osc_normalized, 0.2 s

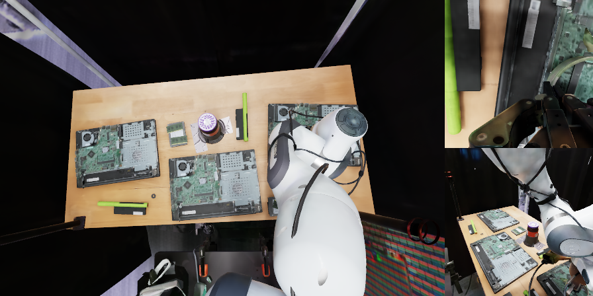R 590 -165 47, 0 0 -100, 97 25 0, 4. Camera 424 58 861, 16 10 -98, 13 -99 -8

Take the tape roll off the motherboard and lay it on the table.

[0.021, 0.036, 0.199, 0.000, 0.001, 0.018, 1.00]
